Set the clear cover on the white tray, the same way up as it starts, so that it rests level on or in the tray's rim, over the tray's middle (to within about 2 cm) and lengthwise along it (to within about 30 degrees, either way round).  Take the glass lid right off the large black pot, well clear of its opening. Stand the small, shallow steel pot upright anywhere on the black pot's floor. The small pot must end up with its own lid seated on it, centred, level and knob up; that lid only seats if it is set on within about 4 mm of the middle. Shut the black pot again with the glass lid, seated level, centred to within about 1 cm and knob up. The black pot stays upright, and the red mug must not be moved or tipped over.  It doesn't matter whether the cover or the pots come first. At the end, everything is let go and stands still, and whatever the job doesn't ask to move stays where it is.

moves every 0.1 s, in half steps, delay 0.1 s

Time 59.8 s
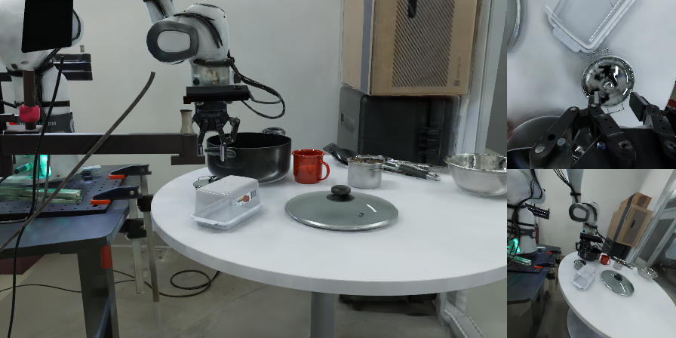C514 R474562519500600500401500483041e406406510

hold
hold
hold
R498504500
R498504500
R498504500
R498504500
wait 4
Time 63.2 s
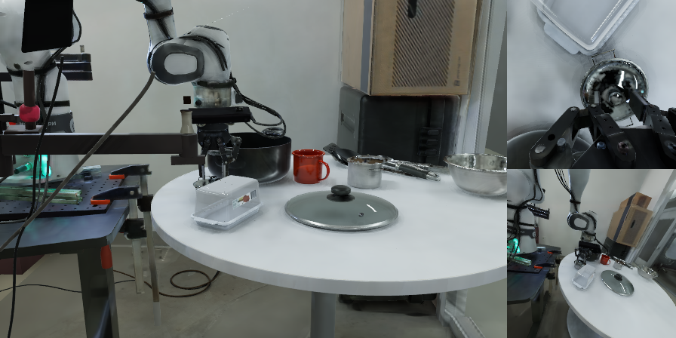C514 R475573519499600500401499484041e420412507

hold
R498500500500502500460
R498500500500502500460
R496500500500500500462
R496500500500500500472
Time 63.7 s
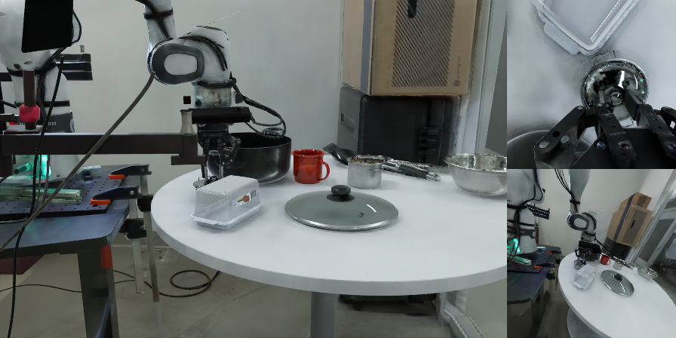C514 R475573519499600500401500484024e420412507

R498498500500500500482
R498500500500500500483
R498500500500500500483
R498500500
R498500500
R498500500
R498500500
R494484499
R492470497
R481466484
R471462470
R462458457
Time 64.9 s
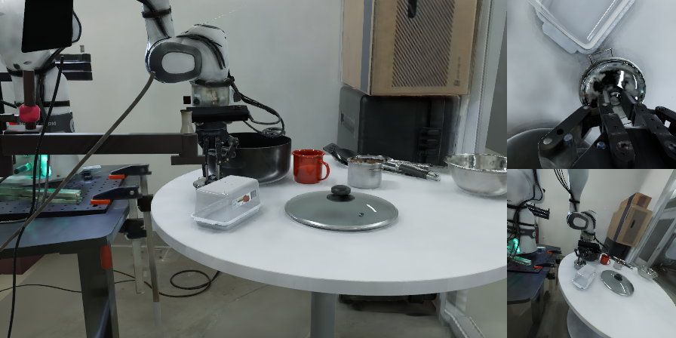C514 R474572519500600501401500484018e417411507

R458454453
R471422466
R484390481
R514362495
R536344503
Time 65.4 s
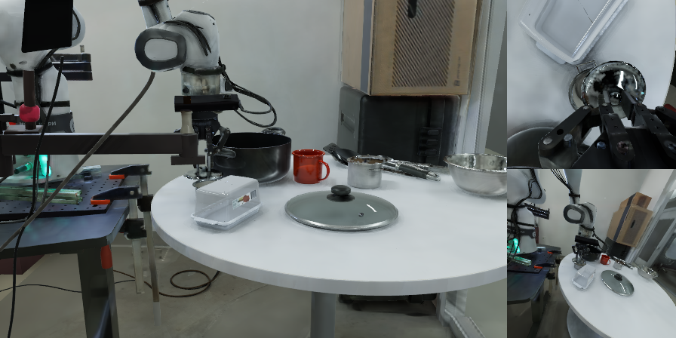C514 R470563513500600502401500486018e406406509

R559380509
R578422519
R587464527
R573492526503498506490
R576516523503500508490
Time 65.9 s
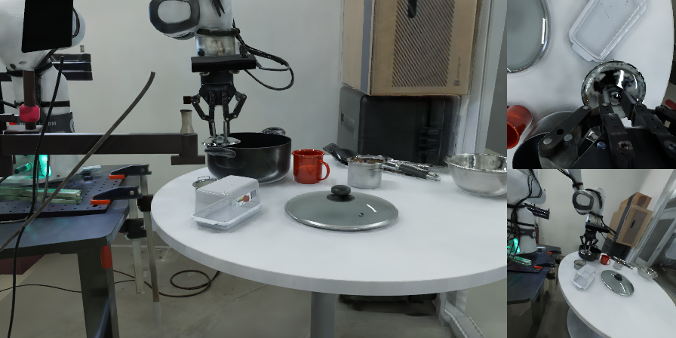C514 R481546514503600499401503484018e393403514

R582534525503500508490
R593542526505500508490
R580538521505500508490
R576550520505500506490
R573562514505500506490
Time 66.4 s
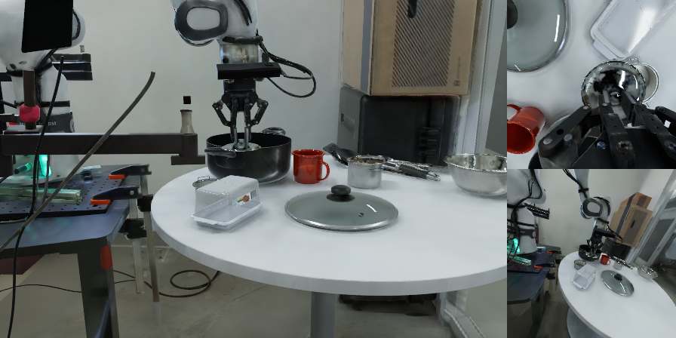C514 R493551517502600499401501484018e407407509

R575572514
R565560512
R555570513
R545576512
R539578511
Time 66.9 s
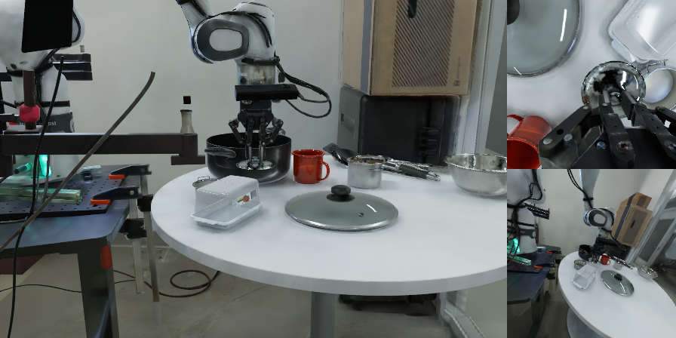C514 R501562518499600500401499483018e422414504

R535570509
R533562507
R531550505
R528540504
R526532504
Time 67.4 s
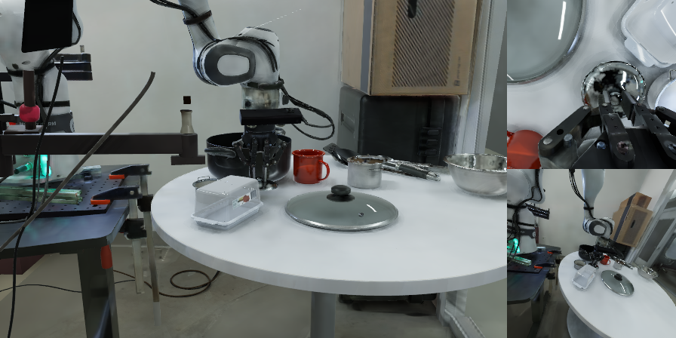C514 R503575519499600500401499483018e432421503

R524526504
R522520504
R520518502
R518518502
R518518500
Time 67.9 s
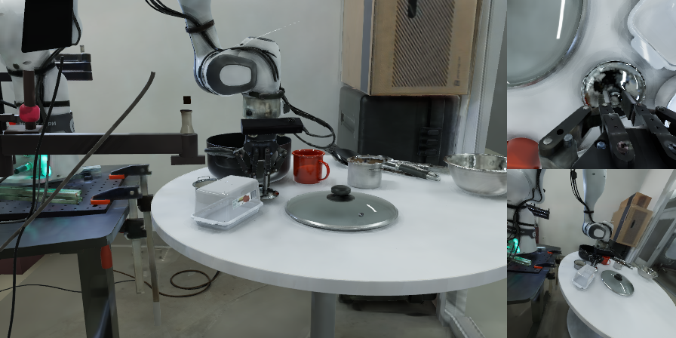C514 R503579520499600500401499483018e436424503

R518514500
R518510500
R520504502
R520500502
R520500502
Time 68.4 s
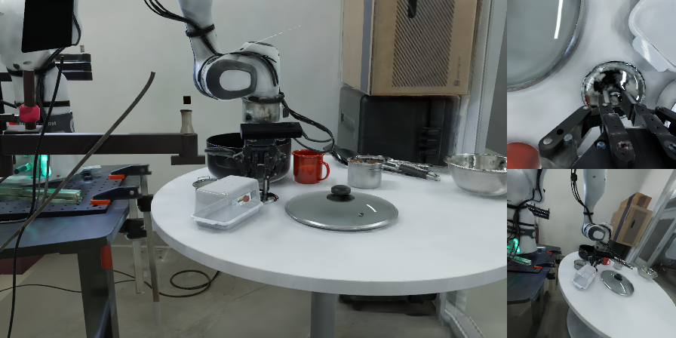C514 R503582520499600501401499483018e437426503

R518500502
R516500501
R510502501
R504502500
hold
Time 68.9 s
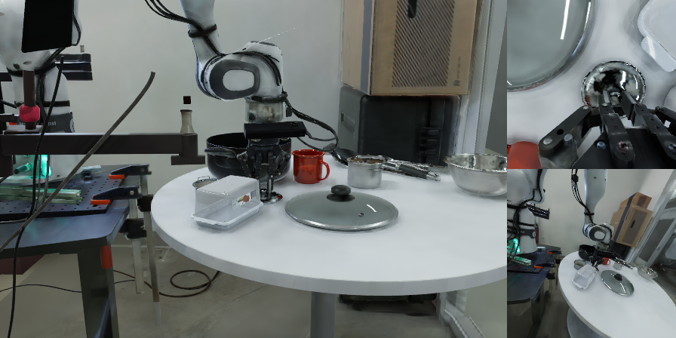C514 R505582520500600501401500484018e438426503

hold
hold
R498498498
R498498498
R498498498
R498498498
R498498498
R498498498
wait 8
R498498500500500500520
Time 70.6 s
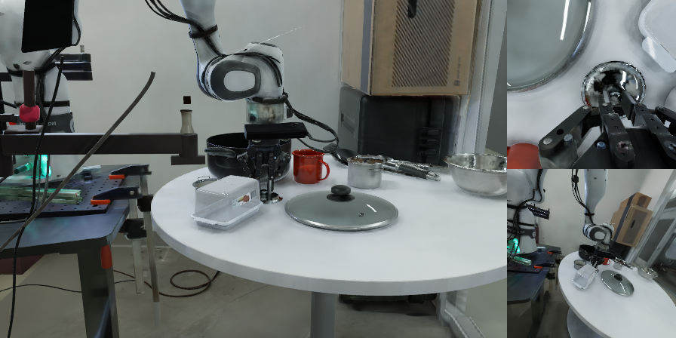C514 R505582520499600500401499484018e438427503

R498498500500500500520
R498498500500500500520
R498496500500500500511
hold
hold
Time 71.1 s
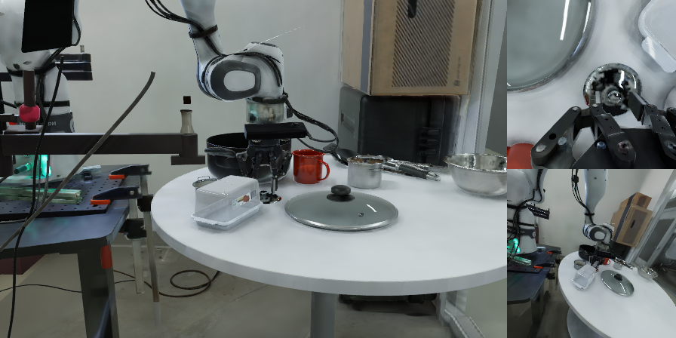C514 R505582520499600500401499484038e438427503

hold
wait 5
R494478501
R490456501
R472422500
R452398498
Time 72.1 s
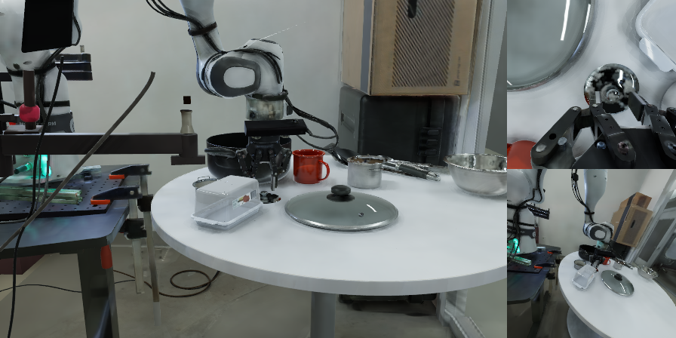C514 R505579520499600500401499483038e436424503

R427402494
R409418492
R407438492
R401464493
R401482493
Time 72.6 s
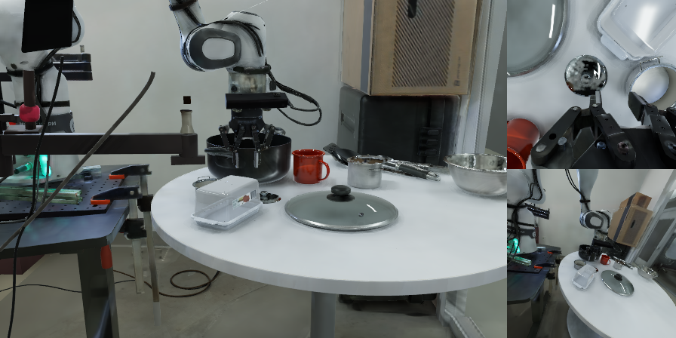C514 R493565519499600499401499484038e421413505

R409492494
R417502495503500494500
R427508496503500492500
R440510497503500492500
R452508498503500494500
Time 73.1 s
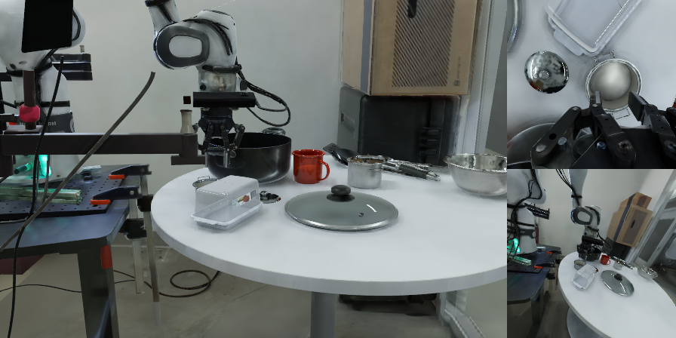C514 R475565518497600498401496484038e412408507

R470504497503500494500
R482502496503500492500
R490502497503502492500
R492502497503500492500
R494502497503500492500
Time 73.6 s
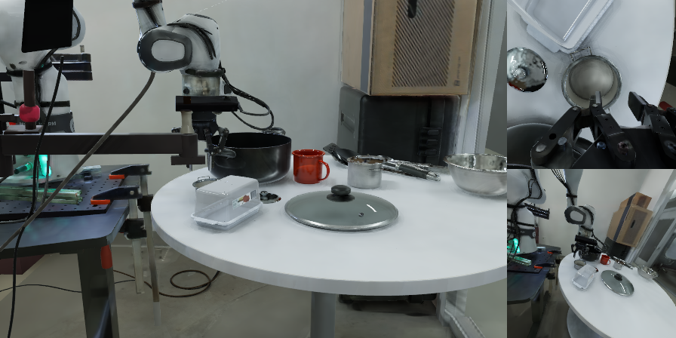C514 R466567518496600499401496484038e409407508

R496502496503502492500
R497502494503502492500
R497500494503502492500
R503500494503500494500
R508498495501500494500
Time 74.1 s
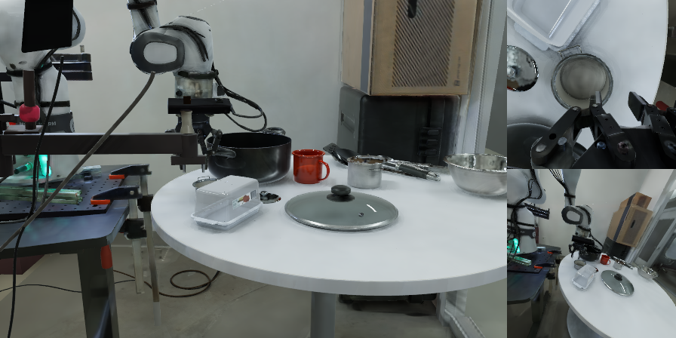C514 R463568518497600499401496484038e408407508

R514496495501500492500
R516496497501500492500
R516496497503500492500
R516496499503500492500
R512498499501500494500
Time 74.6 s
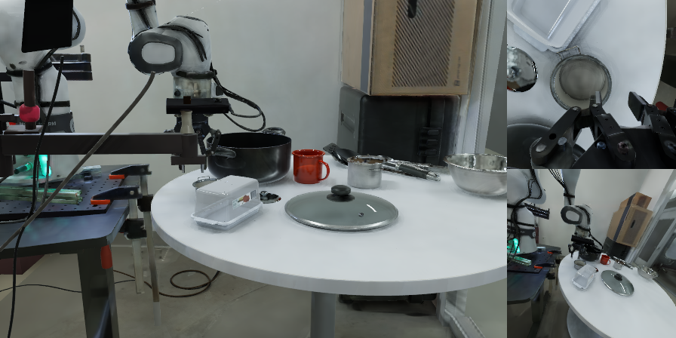C514 R463568518498600499401498484038e408407508

R508498497
R504500498
hold
hold
hold
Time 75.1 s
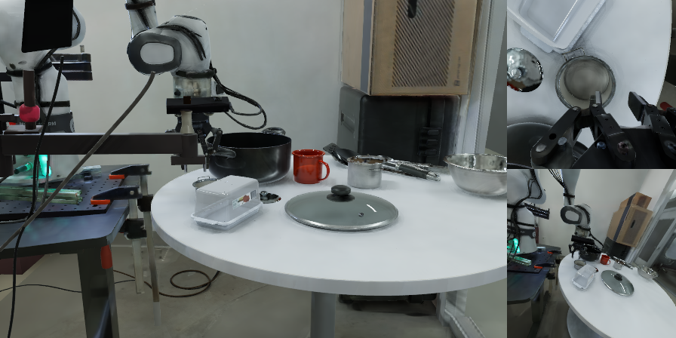C514 R464568517500600500401500484038e408407508

R502518498
R504534496
R502536500
R501546508502504504500
R505548512502504504500
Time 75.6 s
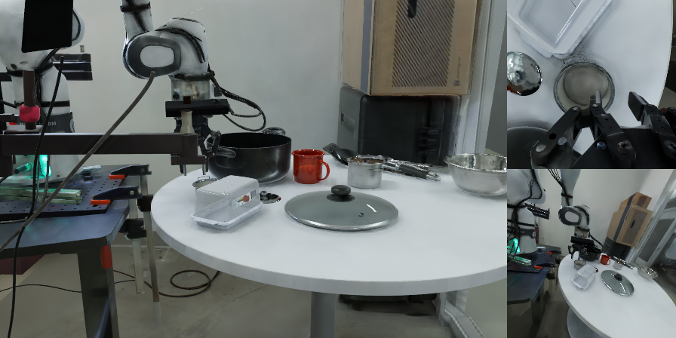C514 R464570515501600499402501482038e411408507

R509546513
R511542511
R511538509
R511536509
R511534507
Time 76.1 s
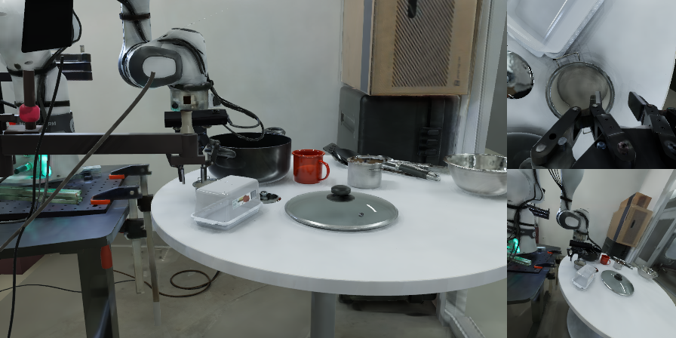C514 R463575516501600500402501482038e417411506

R509536507
R508536505
R508530505
R510524505
R510518505
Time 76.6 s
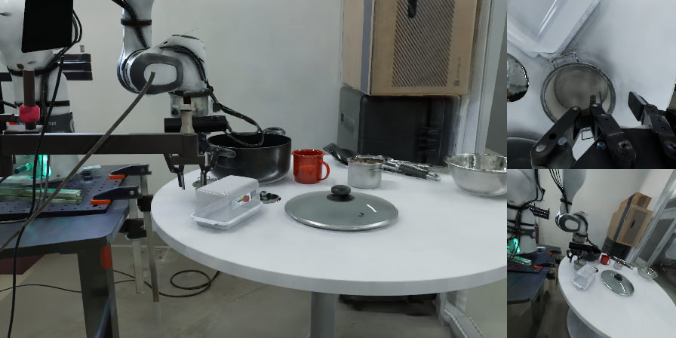C514 R462578516501600500402501482038e421413507

R512516505
R510514505
R510514505
R508514503
R506510501
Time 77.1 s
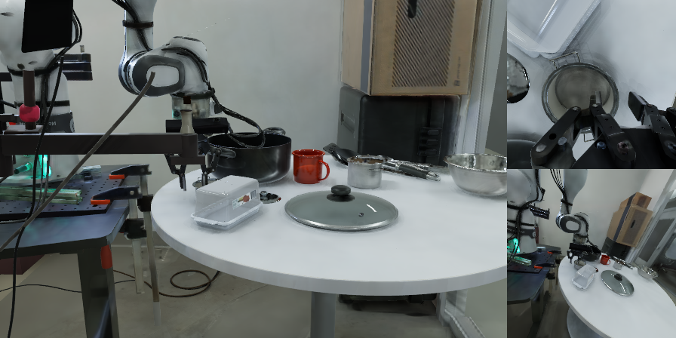C514 R463579516500600500401500483038e423414507

R502506500
hold
hold
hold
R498496500
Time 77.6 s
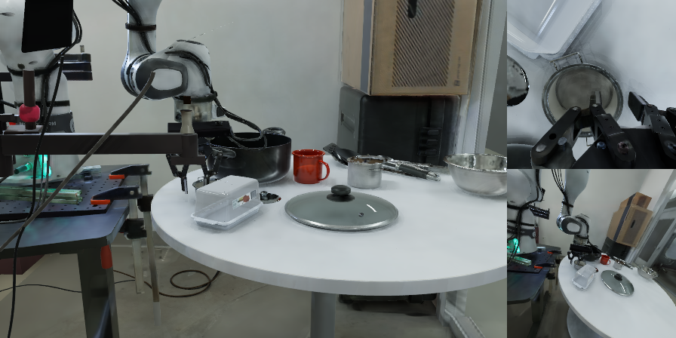C514 R464581517500600500401500484038e425415508

R498496500
R498496500
R498496500
R498496498
R498496498
R498496498
R498496500
R498496500
R498496500
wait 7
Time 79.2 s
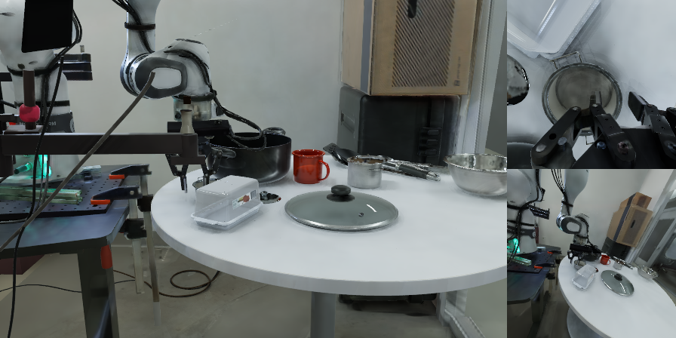C514 R464580517500600500401500484038e424415508

hold
R500500500500500500463
R500500500500500500463
R500500500500500500466
R500500500500500500475
R500500500500500500485
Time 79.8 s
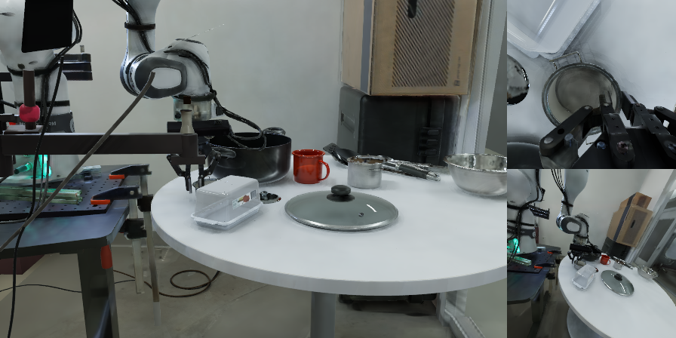C514 R464580517500600500401500484011e424415508

R500500500500500500495
R498502500
R498504500
R498504500
R498502500
R498502500
R498502500
R498502500
R492492495
R483480491
R468478483
R458474476
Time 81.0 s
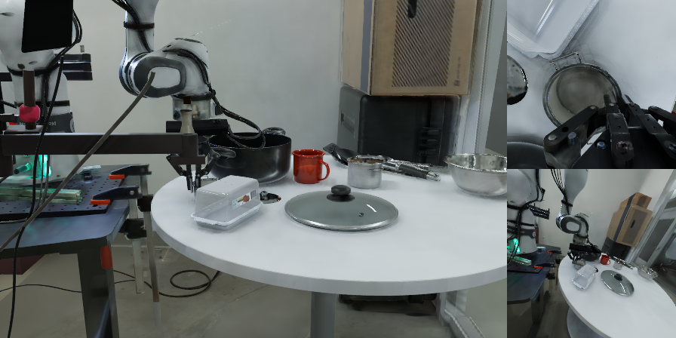C514 R462580516500600500401500484004e423414507

R451472470
R449472466
R461446471
R474420480501498494496
R489380485501498494496e296432578
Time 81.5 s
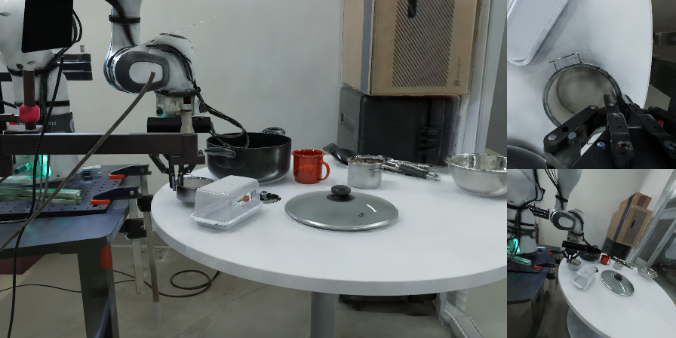C514 R453577513498600500401498485004e416410507

R492348481e237436615
R493320487496496496496e193454635
R492340495498494496496e225468620
R497322506501494492496e207494614
R517334533501494490496
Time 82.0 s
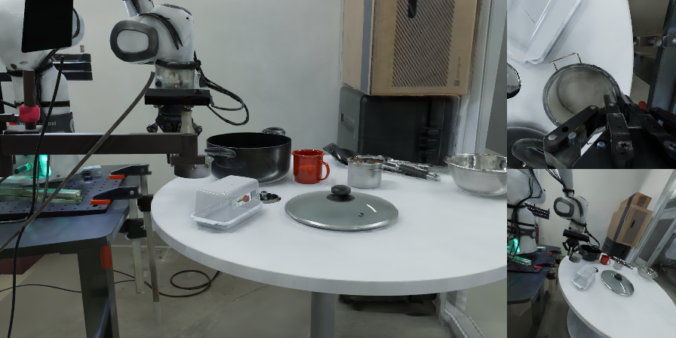C514 R453559512495600500401495486004e390403515

R535350553499494488496
R549396574499496490496
R558432587501498494496
R562462593
R551480576
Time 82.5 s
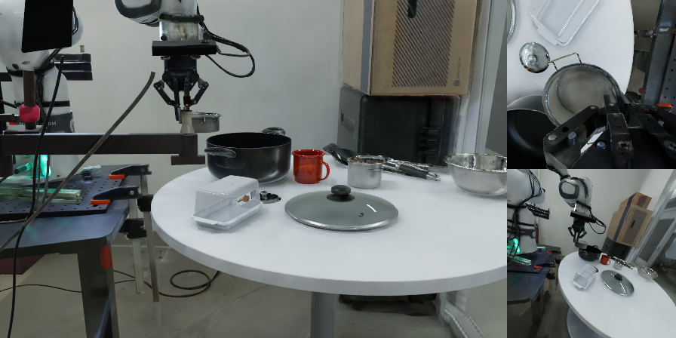C514 R458538520501600497401500483004e362405525

R553494580506502503496
R558502587508502503496
R565506599506502503496
R557506581506502503496
R563512581506500501496
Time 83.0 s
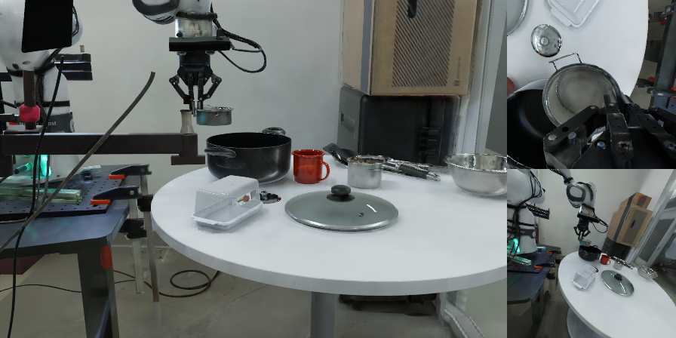C514 R465536533500600498401500484004e368404525

R567520579
R576524586
R565522573
R567526579508500499496
R569530582508502499496
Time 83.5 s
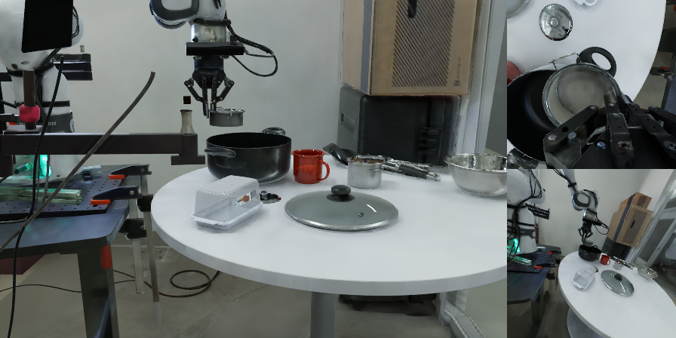C514 R471539545499600497401499483004e381403524

R574532592508502499496
R563526579510500499496
R563528583510500499496
R563526579510502499496
R561524581510502499496
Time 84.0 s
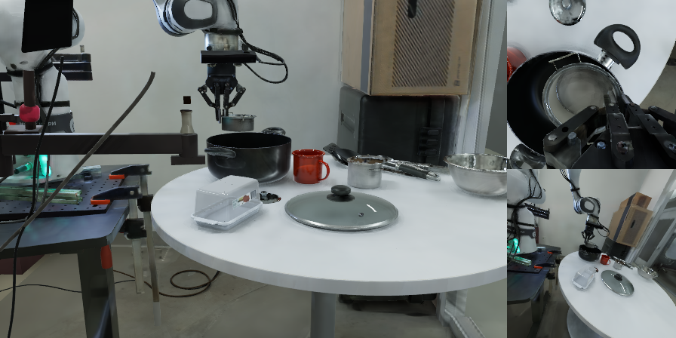C514 R479544555500600495401499483004e396404520

R557522579512502499496
R550518572512502499496
R544514564510500499496
R541510555510500499496
R536508547508500499496
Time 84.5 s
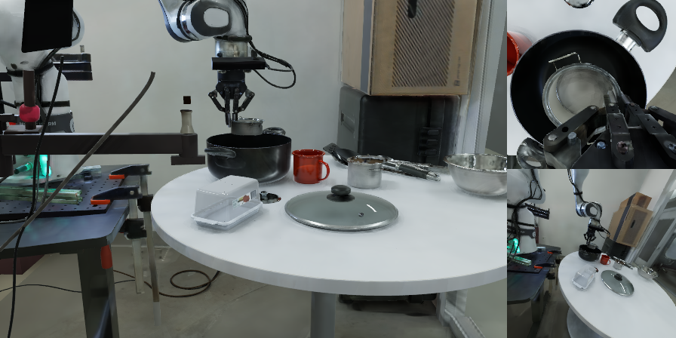C514 R484548564499600496401499484004e409407517

R536506541508502499496
R534506539508502499496
R531506537506500499496
R531506537506500499496
R529504532
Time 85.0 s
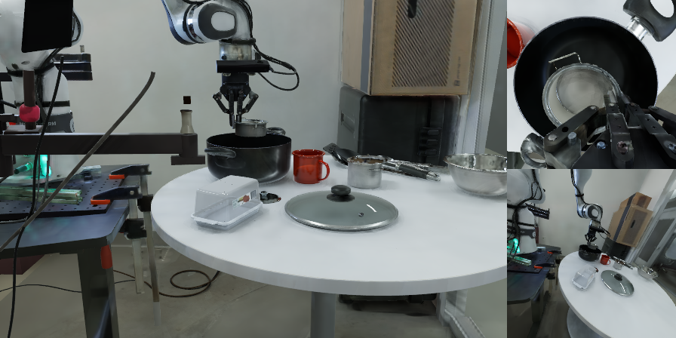C514 R486549568499600498401499484004e414409516

R524502526
R524498520
R522498518
R522496518
R520496518
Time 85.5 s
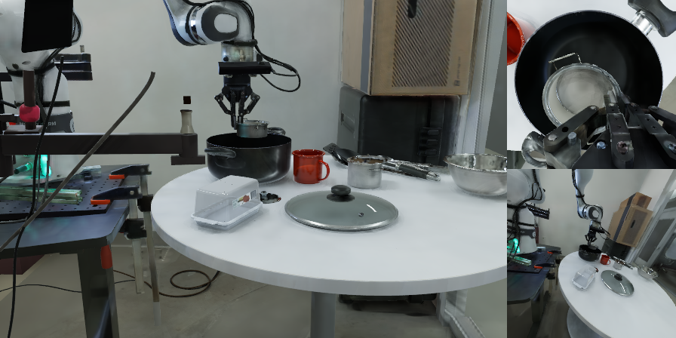C514 R487550569499600498401499484004e416410516

R517498515
R511500509
R506502503
R502500502
hold
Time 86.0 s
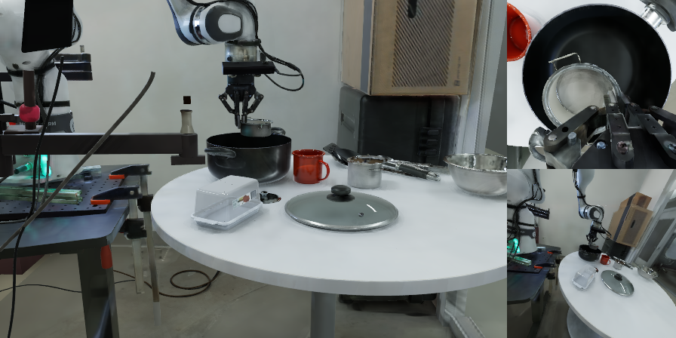C514 R490550571500600500401500484004e418411515

hold
R498498498
R498498498
R498498498
R498498496
R498498496
R498498496
R498498496
R498498496
R498498496
R498498496
R498498496
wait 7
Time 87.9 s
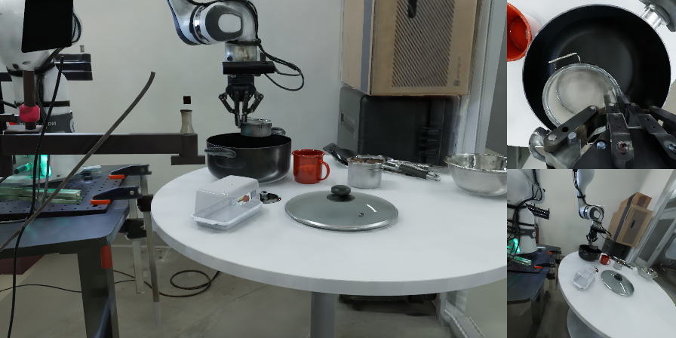C514 R490550571500600500401500484004e418411515

R505524506
R509548509
R509576513
R510600521
R510606527506502501496
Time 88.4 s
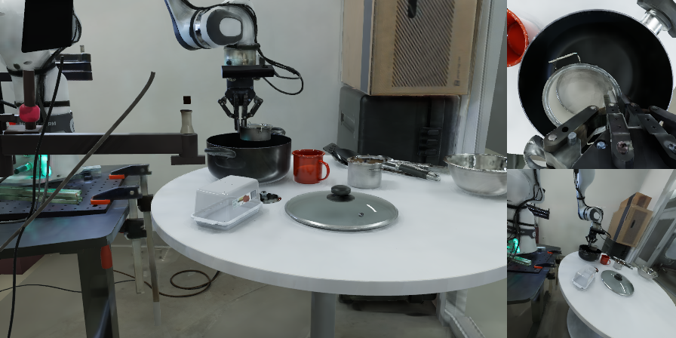C514 R489554569500600497401500483004e420413516

R512602527508502501496
R514592527508502501496
R516578525508502499496
R516566525506502499496
R514550525506500499496
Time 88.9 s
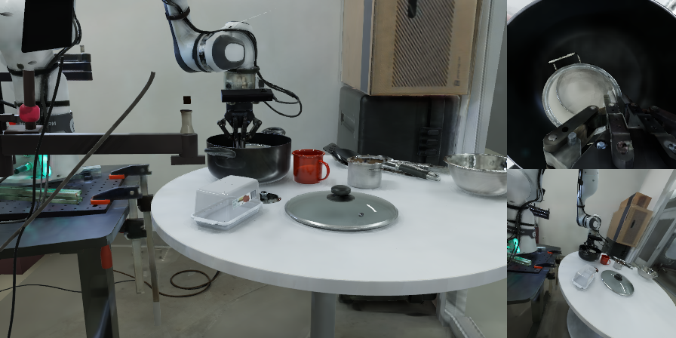C514 R489569570499600497401499484004e431420517

R514544523
R512540521506500499496
R512540519506502497496
R510538519506502497496
R510538519
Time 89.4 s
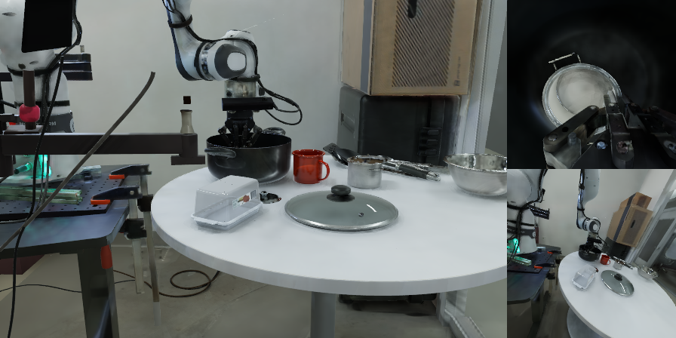C514 R489574570499600498401499484004e434423518

R508538519
R510536517
R510532517
R510528519
R510524519
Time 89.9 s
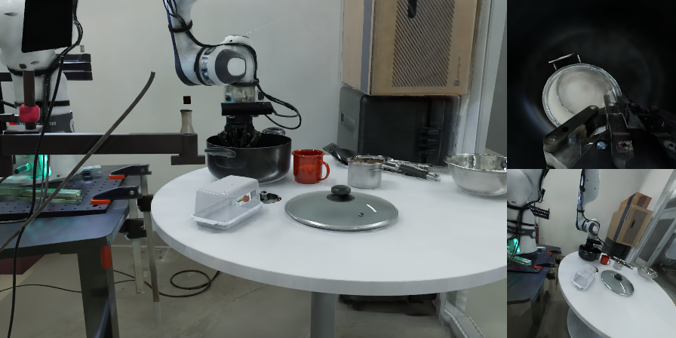C514 R489577570500600498401499484004e436424519

R510520519
R510520519
R510520517
R507518515
R505514510
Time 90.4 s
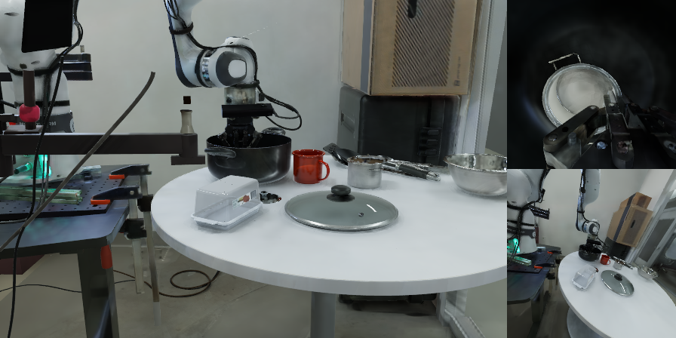C514 R489578571500600499401500484004e437425519

R505508506
R504502502
hold
hold
R496500498
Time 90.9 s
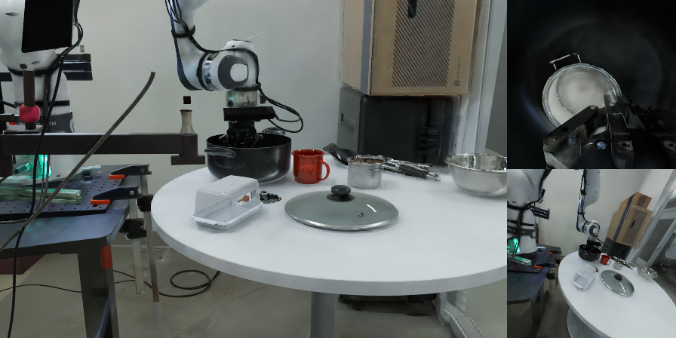C514 R490579573500600500401500484004e438427519

R496500498
R496500498
R496500498
R496500498
R496500498
R496500498
R496500498
R496500498
R496500498
R496500498
R496500498
R496500498
R496500498500500502537
R496500498500500502537
R498500498500500502535
R502498500500500500525
R506496499500500500517
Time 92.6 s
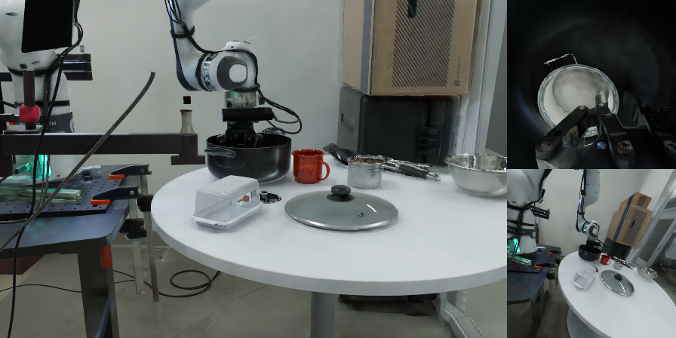C514 R489580572500600500401500484029e439427519

R506494499500500500507
R506494499
R506494499
R506494499
R506496499
R504496500
